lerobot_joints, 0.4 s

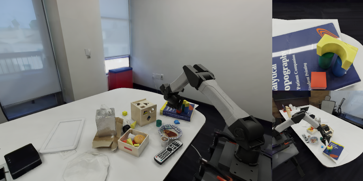R joints -30 153 109 -15 48 51, 429 -370 87, -8 -81 -58, -100 9 0, 54. Camera 42 539 602, 61 -71 -36, -76 -65 -2
{"j1.pos": -30.3, "j2.pos": 153.0, "j3.pos": 108.6, "j4.pos": -14.8, "j5.pos": 47.7, "j6.pos": 51.2, "grip.pos": 73}

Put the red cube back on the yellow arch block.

{"j1.pos": -32.0, "j2.pos": 155.9, "j3.pos": 111.2, "j4.pos": -12.8, "j5.pos": 47.0, "j6.pos": 49.0, "grip.pos": 73}
